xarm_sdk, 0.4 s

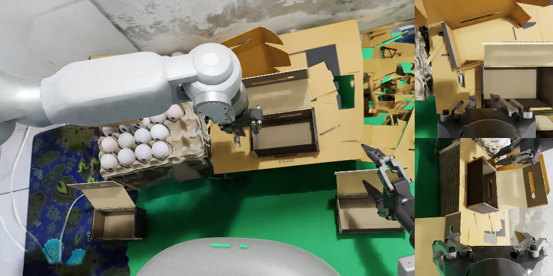R 366 -259 267, 74 47 -47, 51 6 86, 97. L 442 -24 246, 4 1 -100, 12 -99 -1, 24. Camera 161 -203 1006, 32 33 -89, 10 -94 -32
right.set_servo_cartesian([366.2, -259.5, 267.0, 118.9, -11.4, 116.2])
right.set_gripper_position(849)
left.set_servo_cartesian([441.9, -23.7, 245.8, -179.7, -2.2, 7.1])
left.set_gripper_position(214)

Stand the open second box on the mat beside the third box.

right.set_servo_cartesian([365.9, -259.5, 266.6, 118.9, -11.4, 116.2])
left.set_servo_cartesian([444.3, -22.0, 225.4, -179.8, -1.8, 6.7])
left.set_gripper_position(128)
